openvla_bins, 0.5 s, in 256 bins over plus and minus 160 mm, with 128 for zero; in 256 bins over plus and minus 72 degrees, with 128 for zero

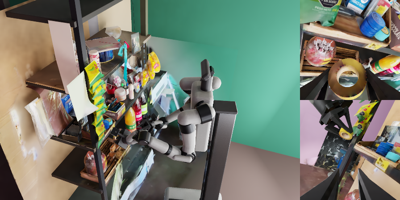R -74 188 1894, -64 17 -75, -58 -74 33, 26. L -199 229 1732, -64 1 77, 41 -84 35, 49. Base. Camera 1197, 0 -83 -56

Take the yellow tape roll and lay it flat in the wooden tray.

134 124 146 134 127 131 74 103 108 154 83 99 137 123 128 128 128
